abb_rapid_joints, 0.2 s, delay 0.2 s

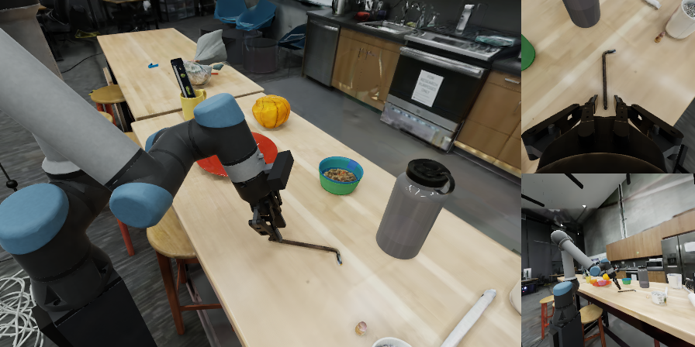R joints -237 -92 141 -163 -93 7, 338 -296 48, 17 -37 -91, -90 -44 0, 33. Camera -4 -547 522, 60 52 -61, 66 -75 0
MoveAbsJ [-236.8,-92.2,140.9,-162.5,-93.1,6.6], vmax, fine, tool0;
g_MoveTo 32.8;

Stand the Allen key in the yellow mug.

MoveAbsJ [-236.7,-91.1,141.4,-163.9,-93.1,6.6], vmax, fine, tool0;
g_MoveTo 33.2;
